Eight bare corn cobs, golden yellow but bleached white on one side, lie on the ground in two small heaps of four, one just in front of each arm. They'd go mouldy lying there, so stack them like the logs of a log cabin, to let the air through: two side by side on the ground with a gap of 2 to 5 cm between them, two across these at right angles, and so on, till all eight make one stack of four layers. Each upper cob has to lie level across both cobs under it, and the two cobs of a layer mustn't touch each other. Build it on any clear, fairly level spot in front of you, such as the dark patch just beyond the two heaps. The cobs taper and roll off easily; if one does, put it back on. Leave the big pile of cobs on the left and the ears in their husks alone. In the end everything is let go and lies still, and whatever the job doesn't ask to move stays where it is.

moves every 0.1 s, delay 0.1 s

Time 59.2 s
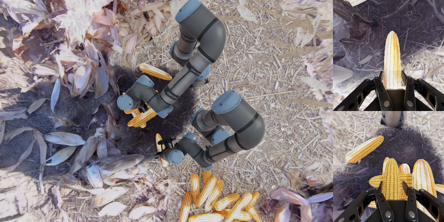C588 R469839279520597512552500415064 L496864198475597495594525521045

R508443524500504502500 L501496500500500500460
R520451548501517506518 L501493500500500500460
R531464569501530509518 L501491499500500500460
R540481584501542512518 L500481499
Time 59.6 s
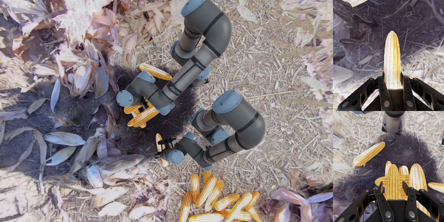C588 R472827286518598510545501411064 L496863198475597495594525521045

R546495594500550514518 L500471499
R548509597499554514511 L500451499
R548520597498556514500 L500434499
R541538583497553513500 L499418503500498499490
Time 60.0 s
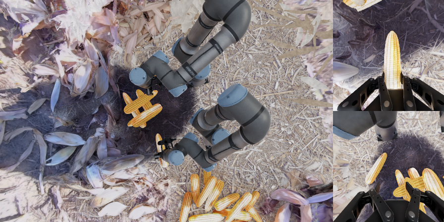C588 R483826309509599505505504400082 L496855198476597495595525521045

R535554569497549512500 L499407506501496498490
R524557547497536508500 L495407523503493496490
R515556529498524505500 L492410539504491494490
R508540516499514503500 L487428560505490493490
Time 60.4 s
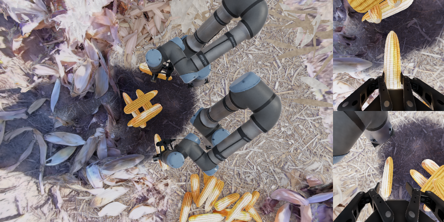C588 R491838324501600500468501405082 L495834200478597496594523525045

R504526508499507502500 L483444577505489492490
R502514504500504501500 L479461589505488492490
R501507502 L477474596505488491490
R500503501 L476482600505488491490
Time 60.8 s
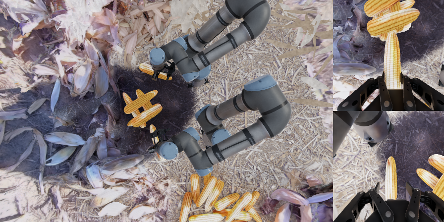C588 R492844326500600500463500407082 L490821219485599498593515535045

L475487602505488491490
L475489603504488491490
L474490604504488491490
L476494598503489492490
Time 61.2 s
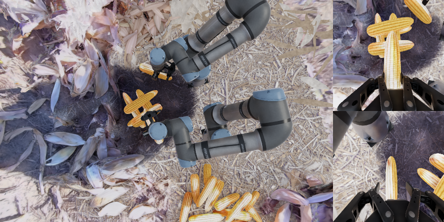C588 R492845326500600500462500408082 L484817244492600501589506544045

L477498593503490493490
L482507574502493495490
L486514557501496497490
L491513537501498498490
